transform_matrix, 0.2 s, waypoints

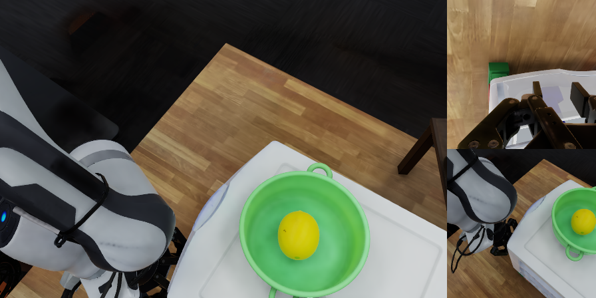R 536 125 105, 45 31 -84, -26 94 21, 40. Camera 686 27 873, -29 38 -88, 80 60 0
matrix: -0.855 -0.264 0.447 0.536 -0.127 0.941 0.312 0.125 -0.504 0.210 -0.838 0.105; gripper: 0.040

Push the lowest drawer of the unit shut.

matrix: -0.853 -0.269 0.447 0.503 -0.132 0.940 0.315 0.119 -0.505 0.210 -0.837 0.119; gripper: 0.081
